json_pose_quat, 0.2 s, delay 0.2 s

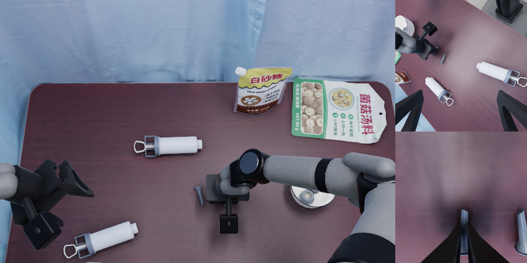R 323 -46 19, 0 -1 -100, -1 100 -1, 6. L 214 248 355, -10 -55 -83, -56 72 -41, 78. Camera 20 24 1166, 39 0 -92, 0 -100 0
{"right": {"position": [0.323, -0.046, 0.019], "rotation": [0.000, -0.006, 1.000, -0.004], "gripper": 0.006}, "left": {"position": [0.214, 0.248, 0.355], "rotation": [0.131, 0.269, -0.917, 0.263], "gripper": 0.078}}

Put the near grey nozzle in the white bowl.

{"right": {"position": [0.322, -0.046, 0.045], "rotation": [0.000, -0.007, 1.000, -0.003], "gripper": 0.000}, "left": {"rotation": [0.132, 0.269, -0.917, 0.263]}}
